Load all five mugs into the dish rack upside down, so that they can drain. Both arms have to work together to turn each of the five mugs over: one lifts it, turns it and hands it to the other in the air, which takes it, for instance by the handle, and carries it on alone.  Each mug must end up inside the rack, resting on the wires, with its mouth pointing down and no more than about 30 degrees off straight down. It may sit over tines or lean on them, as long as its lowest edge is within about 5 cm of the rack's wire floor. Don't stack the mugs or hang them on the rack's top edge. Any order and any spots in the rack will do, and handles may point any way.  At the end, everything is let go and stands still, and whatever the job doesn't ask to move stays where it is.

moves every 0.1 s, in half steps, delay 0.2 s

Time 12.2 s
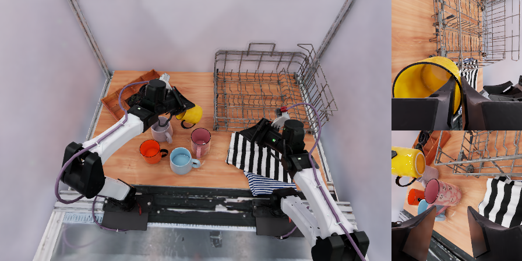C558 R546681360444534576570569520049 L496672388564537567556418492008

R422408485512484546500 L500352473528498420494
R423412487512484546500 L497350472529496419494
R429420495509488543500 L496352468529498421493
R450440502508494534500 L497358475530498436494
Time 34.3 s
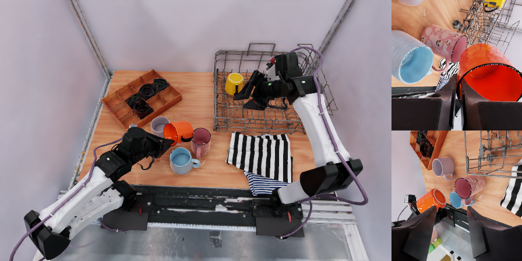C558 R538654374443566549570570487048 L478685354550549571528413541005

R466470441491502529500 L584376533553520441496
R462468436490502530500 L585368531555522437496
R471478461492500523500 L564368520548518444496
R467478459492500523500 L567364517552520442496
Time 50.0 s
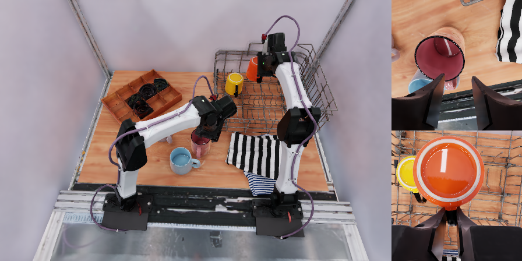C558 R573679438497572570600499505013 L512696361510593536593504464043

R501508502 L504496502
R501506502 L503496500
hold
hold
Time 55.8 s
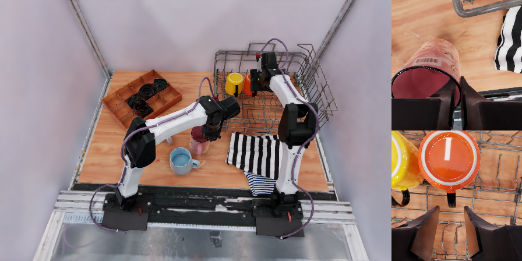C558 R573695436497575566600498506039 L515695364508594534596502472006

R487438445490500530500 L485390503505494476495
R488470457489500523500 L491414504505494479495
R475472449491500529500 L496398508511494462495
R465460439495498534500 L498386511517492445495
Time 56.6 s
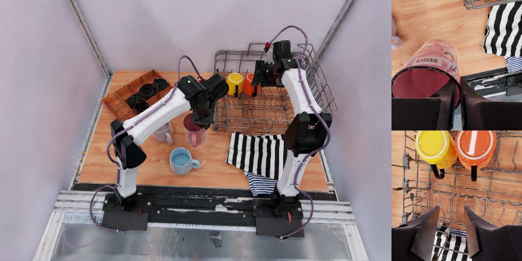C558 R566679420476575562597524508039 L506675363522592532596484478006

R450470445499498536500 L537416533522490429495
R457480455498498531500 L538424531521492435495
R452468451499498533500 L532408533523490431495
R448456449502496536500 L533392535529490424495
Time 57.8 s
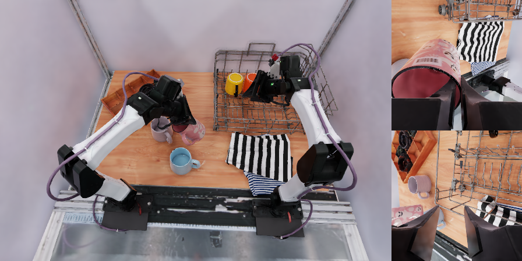C558 R550669393448563558580560507039 L498671366559569543578438492006

R444462447502494536500 L530362530537496418495
R451472454500496530500 L530368527537498425495
R448466449499494533510 L523364525537498423495
R445460449500494537510 L522354523541498420495
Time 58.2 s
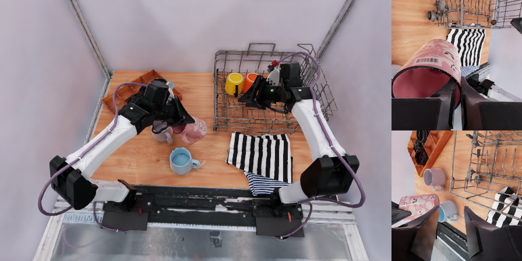C558 R544666384439557556571570506039 L496670367567556548566425497006

R454472457498494531507 L523358521540500426495
R449468451498494534500 L516354518541498425495
R463470473501496524500 L521350515542502436495
R473482483500496517500 L523354511541504445495
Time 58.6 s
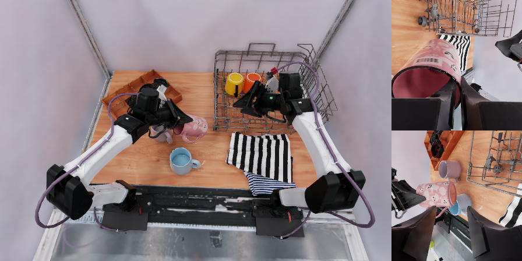C558 R538662376432549555562578507048 L495670369573543553551414500006

R467478475499496523500 L516352508543502441495
R469484478500496520500 L514358505543502441495
R454478457497494527500 L505362504543500434495
R450468455500494530500 L501358504543498431495
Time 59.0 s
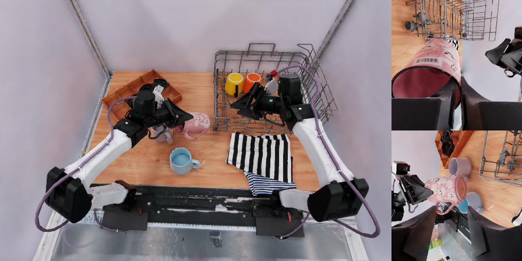C558 R534660372428544554555583506048 L495668370576532557540408499006

R459474468501494524500 L505352504545500437495
R474480485501496519500 L507346500545502447495
R486486505501500512500 L509342496547506456495
R492496509500500507500 L508348494545506460495
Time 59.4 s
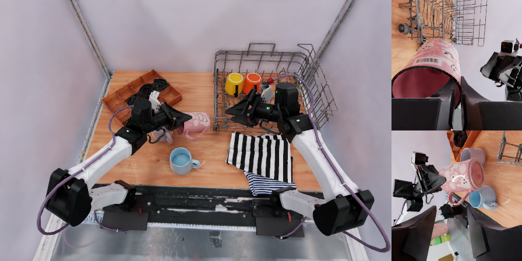C558 R529657365423536552546588507048 L494669372576523560528404501006

R486494498500498510500 L504358492543506458495
R472492489499496516500 L500362493545502450495
R461490481498494521500 L495370494546500444495
R460484480499496523500 L494382495541498445495
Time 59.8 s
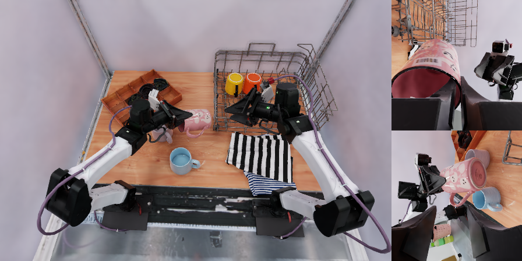C558 R528657365422534552543590506048 L495664372578515561521402498006

R466480488501498522500 L492386496541496447495
R478480497502500516500 L493382498541496455495
R481484501502502513500 L493384498541496457495
R482488503502502513500 L490390497539494459495
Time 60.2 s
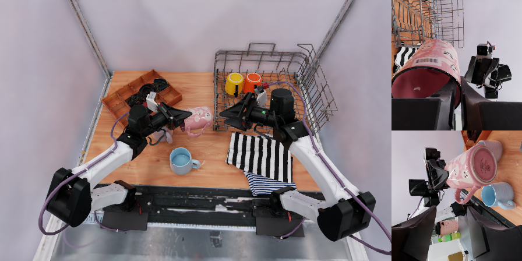C558 R522656361417528549535594505048 L494663372578503562508400495006

R481492501501502512500 L490396497536494458495
R481492501502502513500 L489402496535494457495
R485490503503502510500 L489402496535494459495
R486490505503502510500 L488398494537494463495
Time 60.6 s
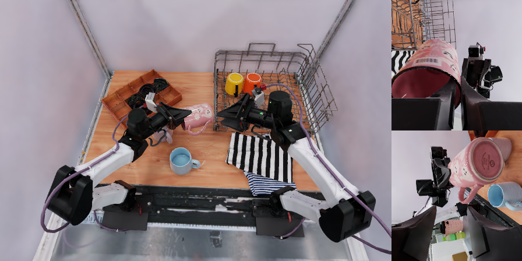C558 R520656360416524548530595505048 L494662372577496564501400494006

R489490508503504508500 L490394493537496465495
R492492509502504506500 L490392490536496468495
R494496509 L492398489536496471495
R496500508 L492404489533496473495
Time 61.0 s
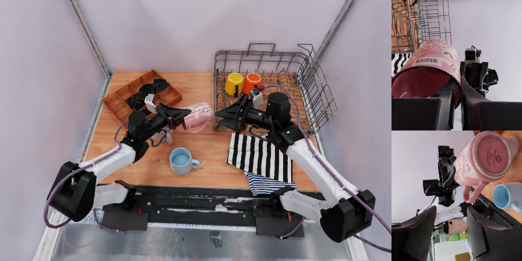C558 R518655360415521548526596505048 L494661373576492565496400492006

R498500507 L492408489532498476495
R498502507 L493416488531500477495
R499502506 L495424486529500481495
R499502506 L495434486528500484495
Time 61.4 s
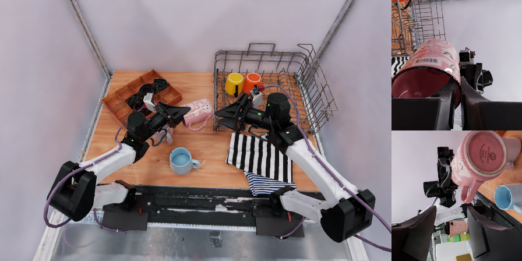C558 R518654360415520549526597505048 L493657374574487566491401490006

L494444489523500488495
L494454492520500490495
L496466495515500494495
L498476497511500494495
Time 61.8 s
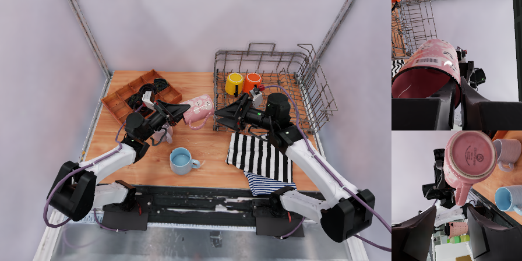C558 R518654361415519550525597506048 L493652372573478564486402483006

R498504501 L499484498506500498495
L498492501
R498504501
hold
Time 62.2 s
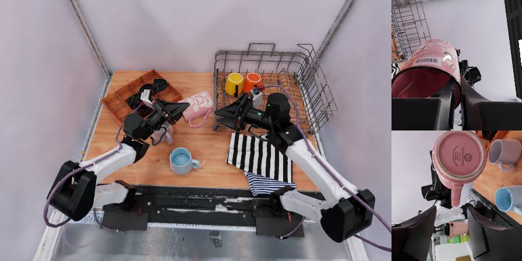C558 R518654361415519550525597506048 L493649372573473563484404478006

hold
L501506502
L503506500
L503506500
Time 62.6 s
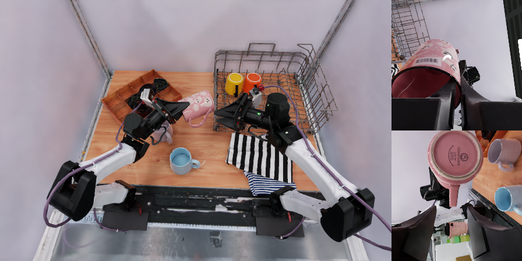C558 R518654361415519549525597505048 L493648372573473563484404477006

L501506502
L501506502
L501506502
L501504502
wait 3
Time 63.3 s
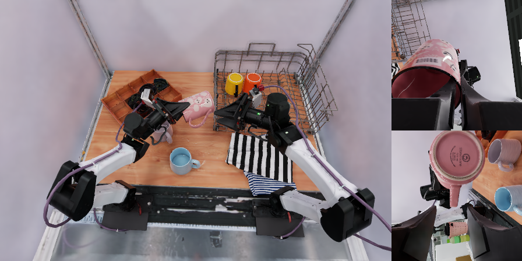C558 R518654361415519549525597505048 L493649372573474563484404478006

hold
R493502500
R484506502497500502500
R462512509492502503500
R451514514492504506500
R455512516492504506500
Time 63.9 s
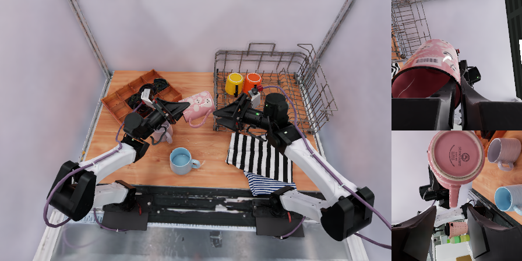C558 R515656361415521548525597504048 L493649372573474563484404478006

R464504522496506508500
R473498525499508508500
R474494522500506507500
R476492518500506507500
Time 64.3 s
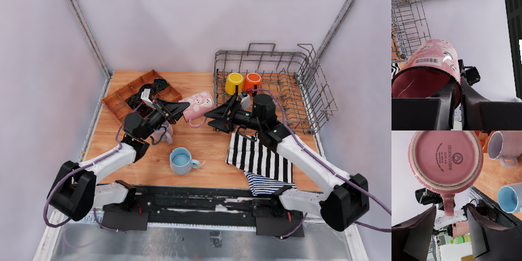C558 R508659362415523548525597498048 L493649372573474563484404478006

R483488515502504506500
R486482515505504506500
R486480515506504505500
R485480516506502505500
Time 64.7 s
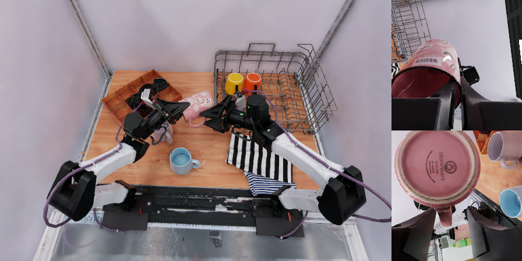C558 R505662364416523548524597495048 L493649372573474563484404478006

R487478512506502505500
R489474516506502505500
R492472516506504505500
R493470515506504505500
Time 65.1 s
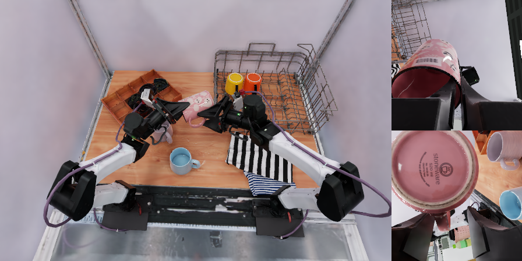C558 R503663364415524548524597494048 L493649372573474564485404478006

R495472514508504507500 L500498497
R498472514508504507460 L500498497
R498472514509504506460 L500498497
R500476513506504505465 L500498497
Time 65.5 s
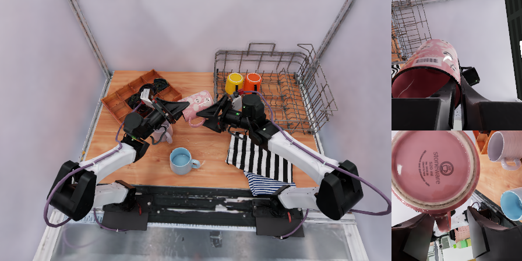C558 R502662365415523547524597495036 L493649373572474564485404478006

R501486512503504500487 L499492496
R503486510503504500487 L499492496
R502488509503504500487 L499492496
R503490508 L501494494
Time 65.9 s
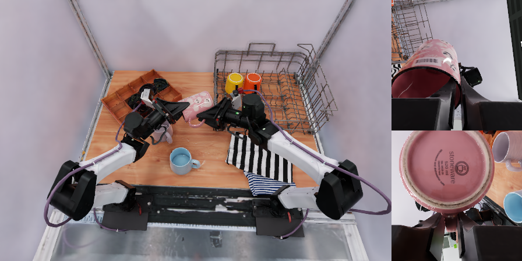C558 R501661365414522547522597496015 L493650373572475564486403479006

R503492508 L501496494
R503492508 L501496494
R503492508 L501496494
R503494508 L501498494
R503494508 L502498496
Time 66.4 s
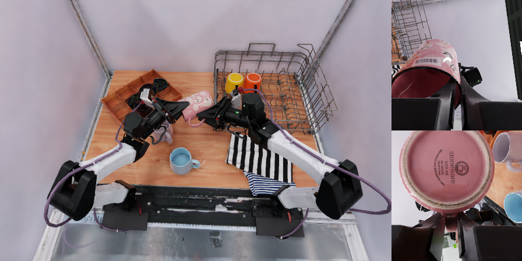C558 R501660365414521547523597497015 L492649373572474564485404478006

R503494508 L502500496
R503494508 L502500496
R502494506 L500500497
R502494506 L500500497
R502496506
R502496506
R502496506
R502496506
R502496506
R502496506
R502498506
R502498506
R502498506
R502498506
R501498502 L500502497500500500537
R502500499500500500490 L500502497500500500537
R506500498 L492506493500500503531
R508498494503492498490 L490530497493500510500
R530498503505492496490 L468538491487500522500
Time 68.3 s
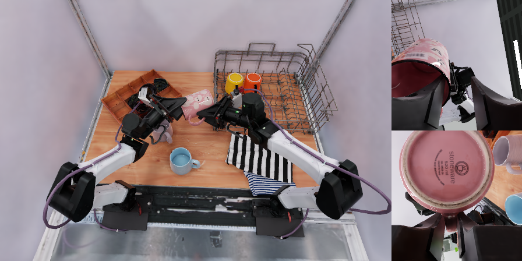C558 R502660366416521550522597495015 L491645372570469564481405475043

R551498515505494494490 L447546485481498534500
R574508530505496484490 L448560486473498545500
R585520534503496470490 L459568495467496549500
R556518501503484470490 L480588520461494549500
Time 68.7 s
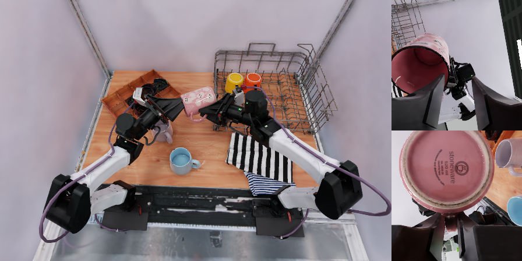C558 R508658373419521555521598495015 L484641367572471563486405473043

R531506477505466474490 L491628552449488552500
R499498451507458482490 L494648562447486546500
R484494445506456491490 L493636555453486537500
R498496457504458489490 L488624554459484538500
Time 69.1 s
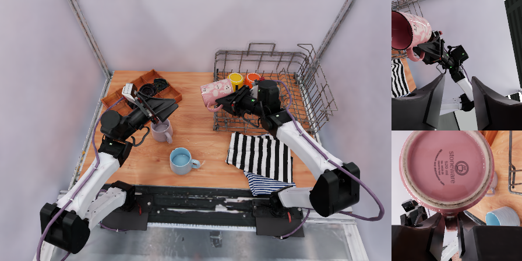C558 R522662383431534564536593489015 L483638363576481562496403475043

R515496469505460484490 L483616555460482544500
R511488472506460488490 L482606553464482542500
R521488477508460487490 L480614554462482543500
R518494474505458484490 L478628554460480547500
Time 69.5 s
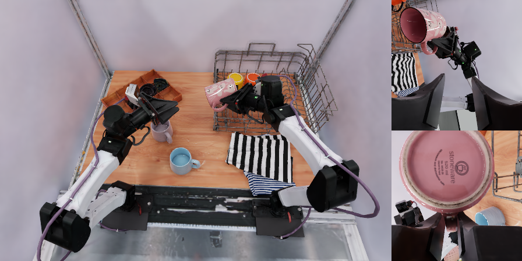C558 R529664387437542565545588487015 L483642365577492563505402481043

R526496481506458481490 L473638557458480551500
R515494477505458486490 L474630552460480547500
R514494475505458486490 L470630550460480547500
R512496479504458485490 L467632547460478550500
